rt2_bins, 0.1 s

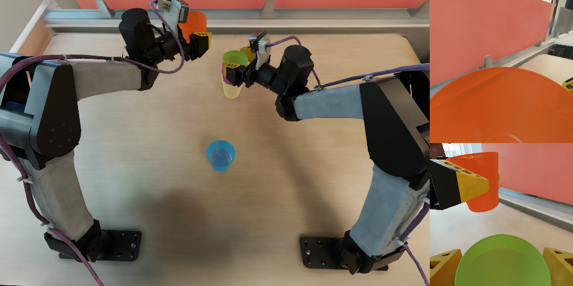R 507 -36 153, 64 77 -4, 77 -64 -2, 72. L 567 69 200, 66 -76 -3, -75 -66 2, 71. Camera 54 4 553, 41 3 -91, 3 -100 -2

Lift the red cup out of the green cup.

0 128 128 126 128 128 128 65 128 128 128 128 128 128 66
